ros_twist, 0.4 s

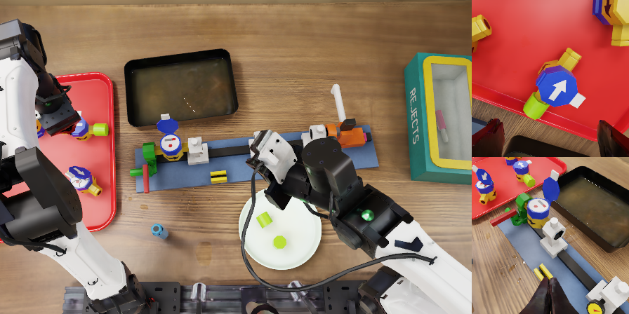R 239 3 211, 46 71 -53, 84 -55 0, 2. L 370 401 136, 4 10 -99, 81 58 9, 64. Camera 24 35 906, 31 0 -95, -1 -100 0

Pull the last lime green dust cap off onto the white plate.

right_twist: {linear: {x: 0.000, y: 0.000, z: 0.000}, angular: {x: 0.00, y: 0.00, z: 0.00}}
right_gripper: {position: 0.001}
left_twist: {linear: {x: 0.030, y: 0.008, z: -0.010}, angular: {x: -0.09, y: 0.01, z: 0.16}}
left_gripper: {position: 0.064}
